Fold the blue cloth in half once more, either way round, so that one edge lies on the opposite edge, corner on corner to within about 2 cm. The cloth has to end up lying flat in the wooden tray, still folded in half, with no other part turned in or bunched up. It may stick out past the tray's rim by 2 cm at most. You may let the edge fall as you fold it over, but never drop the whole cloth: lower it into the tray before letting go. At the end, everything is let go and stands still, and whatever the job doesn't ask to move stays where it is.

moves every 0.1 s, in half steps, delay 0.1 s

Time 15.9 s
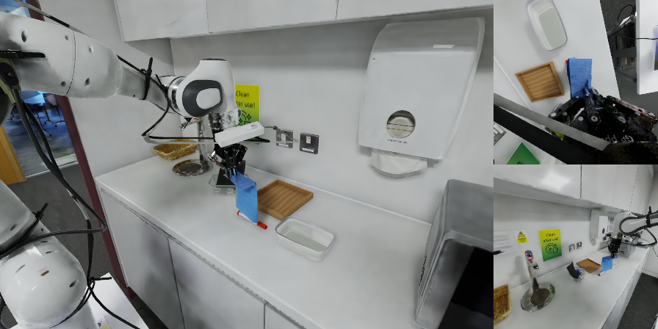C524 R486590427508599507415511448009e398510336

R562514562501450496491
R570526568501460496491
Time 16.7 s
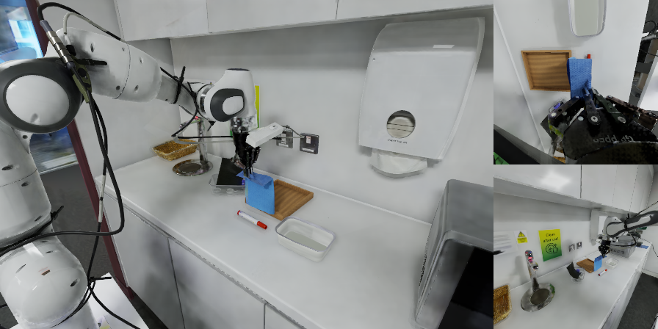C524 R499598443507599508432511427009e411514354

R579540571
R579538570
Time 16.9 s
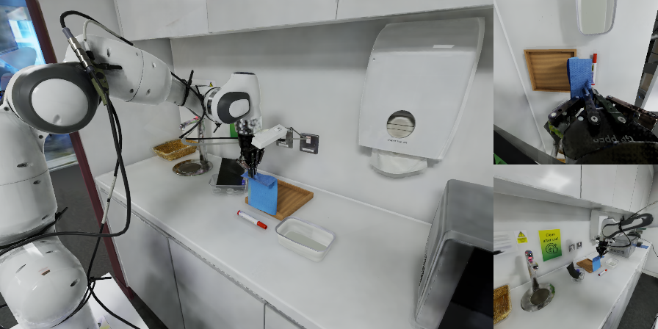C524 R503601447507599508432511427009e415516359

R584536572
R586534573
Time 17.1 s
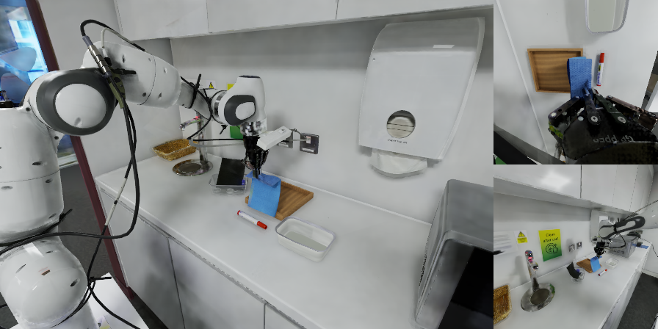C524 R507604452507599508433511427009e418519364

R585530570
R587530569
